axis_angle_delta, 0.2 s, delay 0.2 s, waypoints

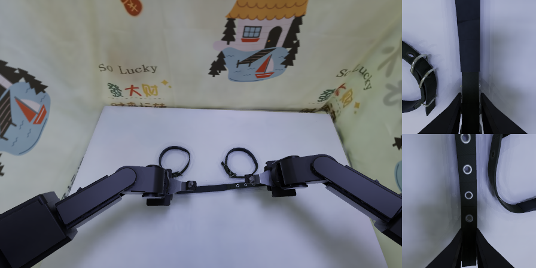R 374 -201 34, 11 2 -99, 99 5 11, 16. L 349 145 24, 9 -1 -100, -100 -2 -9, 24. Base. Camera 217 23 631, 50 1 -87, 0 -100 -1

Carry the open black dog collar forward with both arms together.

right position: -0.2 0.0 -0.6; rotation: 0.29 0.96 0.00 0.9; gripper: 4.2
left position: 0.0 0.2 -0.4; rotation: -0.02 -0.87 -0.50 0.8; gripper: 4.2
base: 0.0 0.0 0.0
